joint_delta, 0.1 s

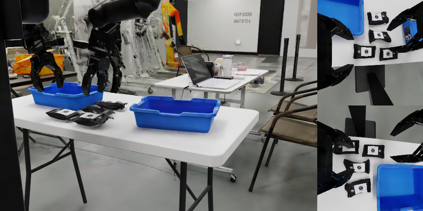R joints -61 -23 89 -103 -28 67 30, 319 18 103, -6 23 -97, 100 4 -5, 83. L joints -13 59 -48 -128 -18 50 -59, 258 183 108, 0 -28 -96, -100 1 0, 93. Camera -666 -821 382, 85 46 -25, 48 -88 0

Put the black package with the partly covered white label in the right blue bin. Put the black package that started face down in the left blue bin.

R495521494533506494498496 L500500500500500500500501
